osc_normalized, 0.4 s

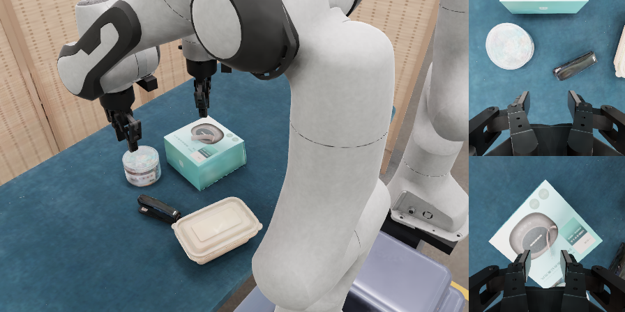R 513 1 209, 1 0 -100, -62 79 -1, 36. L 539 230 218, 0 0 -100, -99 11 0, 47. Camera -151 606 820, 51 -55 -66, -74 -68 0

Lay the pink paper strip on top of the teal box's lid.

[0.002, -0.001, 0.004, 0.000, 0.000, 0.000, 0.15, 0.000, 0.000, 0.000, 0.000, 0.000, 0.000, -0.11]
